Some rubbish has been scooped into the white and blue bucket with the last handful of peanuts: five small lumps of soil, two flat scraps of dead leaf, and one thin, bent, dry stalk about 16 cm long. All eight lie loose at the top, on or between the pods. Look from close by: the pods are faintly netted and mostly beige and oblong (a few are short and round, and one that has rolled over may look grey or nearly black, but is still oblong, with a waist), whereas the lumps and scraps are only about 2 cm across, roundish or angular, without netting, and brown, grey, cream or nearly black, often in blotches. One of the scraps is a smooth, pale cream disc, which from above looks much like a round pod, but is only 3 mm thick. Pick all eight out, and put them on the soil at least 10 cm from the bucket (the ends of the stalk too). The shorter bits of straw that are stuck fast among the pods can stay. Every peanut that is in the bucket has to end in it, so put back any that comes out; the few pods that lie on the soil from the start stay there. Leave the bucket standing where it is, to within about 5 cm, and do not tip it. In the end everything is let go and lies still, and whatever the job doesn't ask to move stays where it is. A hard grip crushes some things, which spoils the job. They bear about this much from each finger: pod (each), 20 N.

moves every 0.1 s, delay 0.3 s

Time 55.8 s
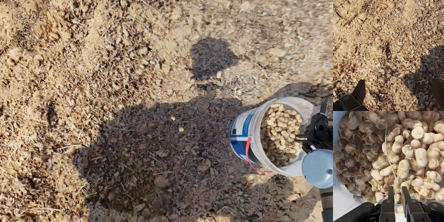C579 R635663251500600500533500594012 L416605232501589546600498502088

R501505500
R500509500
R499513500501500500500
R499513499
R499512499
R500511500
R500508500
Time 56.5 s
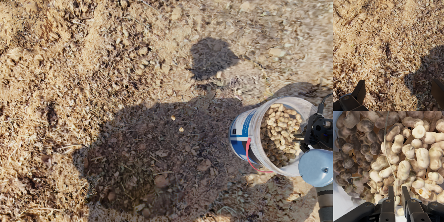C579 R635666251501600501533499594012 L416605232501589546600498502088

R500506500
R500503499
R500503500
R500502500500500500488
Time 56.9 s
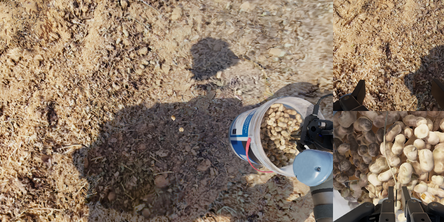C579 R635669251500600501533499594012 L416605232501589546600498502088

R499501500500500500488
R499501499500500500488
hold
hold
